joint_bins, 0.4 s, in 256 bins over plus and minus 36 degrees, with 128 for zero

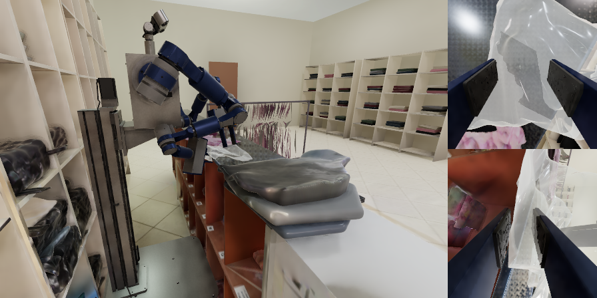R joints -34 115 -70 -126 -18 122 37, 215 -100 4, 65 65 -39, 28 27 92, 22. L joints -111 -128 153 -93 -3 118 -6, 326 -70 60, 13 -28 -95, -91 -42 0, 56. Camera -55 -997 320, 34 90 -28, 94 -35 0

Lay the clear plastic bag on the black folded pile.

121 135 122 123 116 152 119 0 120 119 112 133 132 134 140 165
